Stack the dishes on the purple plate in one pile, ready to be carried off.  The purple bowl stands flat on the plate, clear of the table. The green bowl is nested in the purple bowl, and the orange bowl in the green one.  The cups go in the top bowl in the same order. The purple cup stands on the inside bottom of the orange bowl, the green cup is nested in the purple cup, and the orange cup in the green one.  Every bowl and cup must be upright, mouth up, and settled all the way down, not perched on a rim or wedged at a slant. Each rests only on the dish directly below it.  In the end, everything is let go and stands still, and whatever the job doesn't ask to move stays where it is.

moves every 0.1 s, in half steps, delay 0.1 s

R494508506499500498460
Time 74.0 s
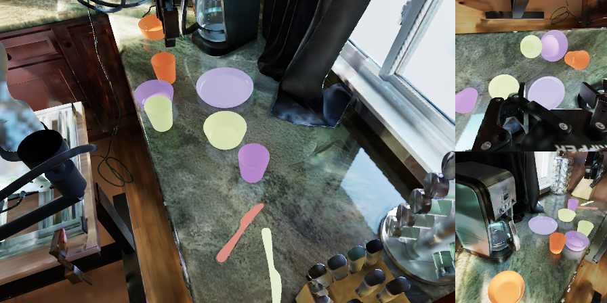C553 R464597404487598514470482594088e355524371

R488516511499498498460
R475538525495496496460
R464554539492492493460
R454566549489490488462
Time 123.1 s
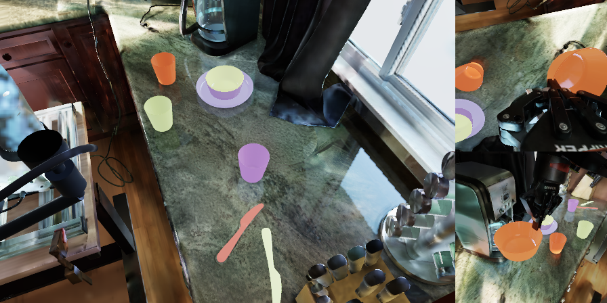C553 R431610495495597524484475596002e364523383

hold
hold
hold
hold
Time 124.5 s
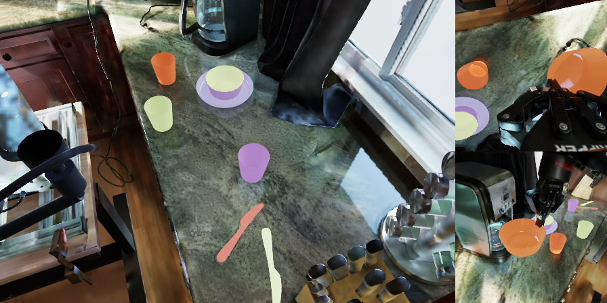C553 R433610487497597525485475596002e361523379

R512510395500492500498
R512510395501492502498
R513512396499492503498
R516514399499490503498
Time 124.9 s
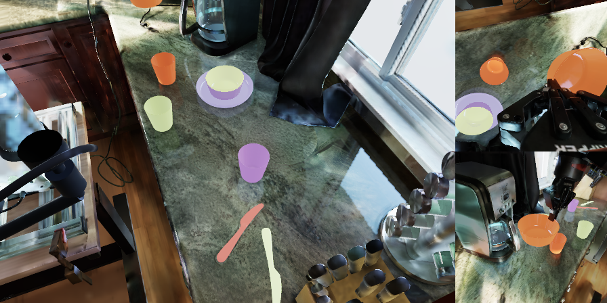C553 R437612473497597525483475595002e356524373

R517516401499490503498
R520516401498490504498
R526516405498490504498
R532516406498490504498
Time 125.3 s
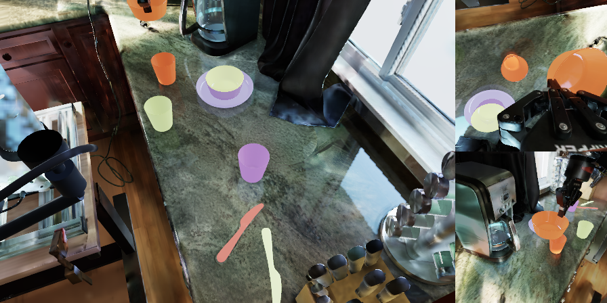C553 R441614461497597526481474595002e353525369

R539518411498488504498
R545520413495488503498
R554520417495488503498
R560522423495488503498
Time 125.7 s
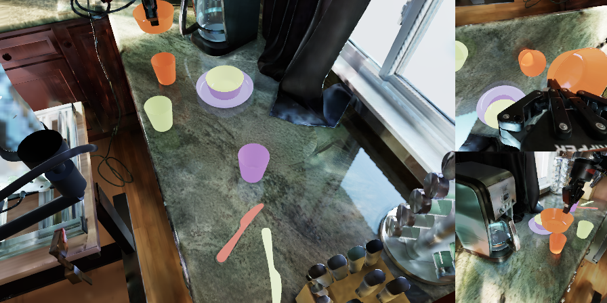C553 R449617447496596527478473594002e353525367

R569524431493488504498
R576528436493486504498
R589528445493488504498
R596528450492488502498
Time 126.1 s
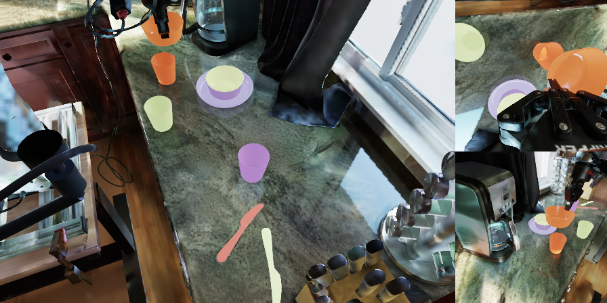C553 R456621439495596528475472593002e356524368

R603528458492488502498
R606530463492488502498
R609530468492490502498
R611532474493490504498
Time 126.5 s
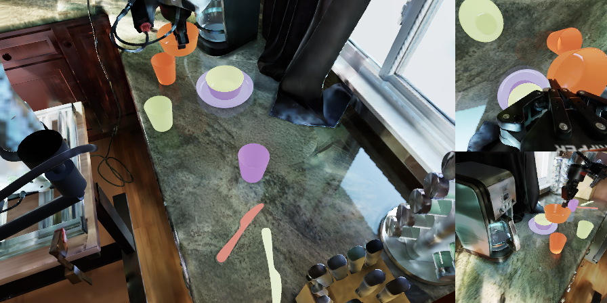C553 R468624432495596527472473592002e365524373

R612534478495490503498
R612536483496490505498
R608538485496492505498
R601538487496492505498
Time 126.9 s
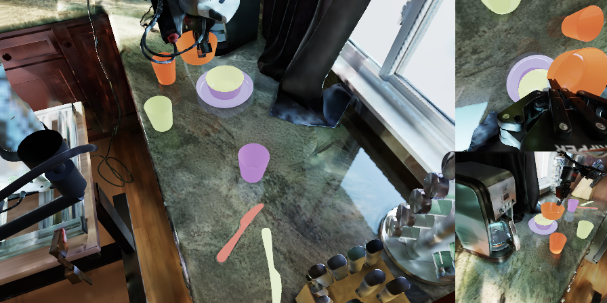C553 R483629428495597525470474592002e378525380

R582532490496492505498
R568530494496494505498
R554528495497494506498
R545524495497494506498
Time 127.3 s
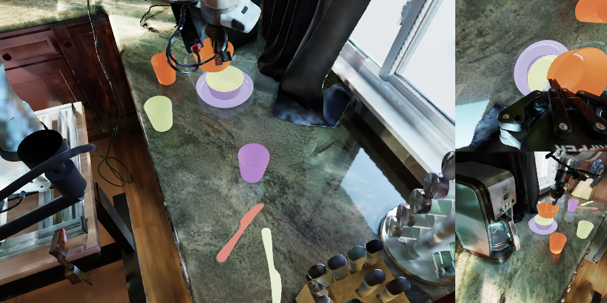C553 R492633427494597525469475592002e386527385

R538522494497494506498
R532518496497494506498
R528516496498494505498
R521512497498494505498
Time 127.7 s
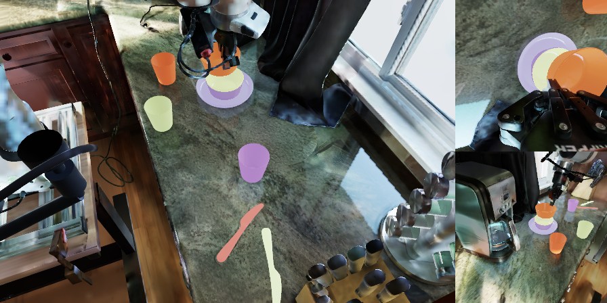C553 R497636426494597525469475592002e391529387

R519514496498494505498
R517516497496494505498
R514518497496494505498
R512514498496494505498
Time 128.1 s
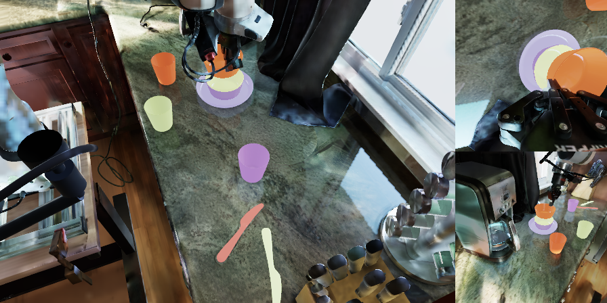C553 R499638426494597525469475591002e393529388

R511510499498494504498
R511506499498496504498
R511504499498496504498
R511504499498496504498
